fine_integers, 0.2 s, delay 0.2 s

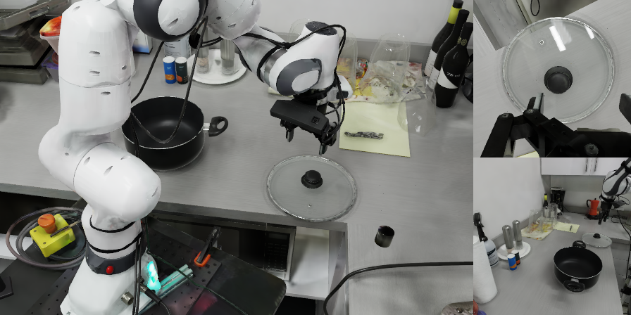R 479 -218 167, -1 0 -100, 8 100 0, 87. Camera -427 -522 1027, 63 35 -69, 49 -87 0
47919,-21842,16674,-1266,-31307,-36,8701

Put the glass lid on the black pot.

49885,-24043,8783,-1133,-31382,28,8702
